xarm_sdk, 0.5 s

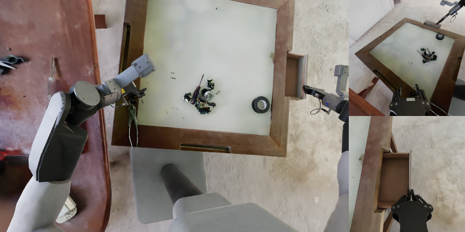R 417 -627 0, 50 -9 -86, -19 -98 -1, 4. L 453 160 167, 30 -50 -81, -89 -46 -5, 51. Camera 311 172 849, 3 -18 -98, -10 -98 17
right.set_servo_cartesian([416.9, -626.7, -0.3, -179.4, -30.2, -11.1])
right.set_gripper_position(53)
left.set_servo_cartesian([453.4, 160.2, 166.8, -176.4, -35.6, -64.7])
left.set_gripper_position(619)

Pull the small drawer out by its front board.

right.set_servo_cartesian([408.2, -668.4, -0.3, -179.9, -29.8, -11.4])
right.set_gripper_position(360)
left.set_servo_cartesian([452.8, 151.7, 164.0, -180.0, -30.0, -70.0])
left.set_gripper_position(608)
